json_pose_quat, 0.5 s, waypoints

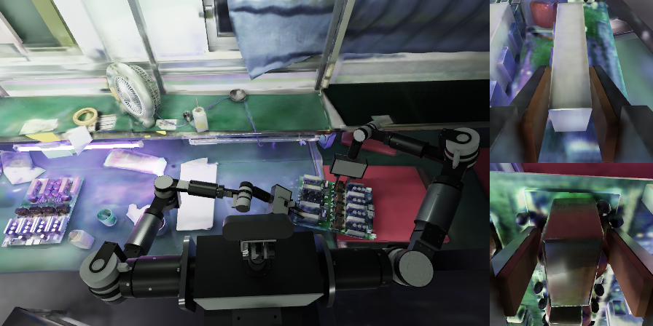R 429 -433 103, -28 7 -96, -25 -97 0, 37. L 291 -227 107, -23 -83 -50, -97 26 2, 19. Camera -179 34 1245, 55 -1 -83, -4 -100 -1
{"right": {"position": [0.429, -0.433, 0.103], "rotation": [0.019, -0.982, 0.124, 0.143], "gripper": 0.037}, "left": {"position": [0.291, -0.227, 0.107], "rotation": [0.399, 0.532, -0.685, 0.298], "gripper": 0.019}}

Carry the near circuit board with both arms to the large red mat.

{"right": {"position": [0.432, -0.457, 0.099], "gripper": 0.000}, "left": {"position": [0.285, -0.256, 0.104], "rotation": [0.419, 0.537, -0.656, 0.326], "gripper": 0.000}}
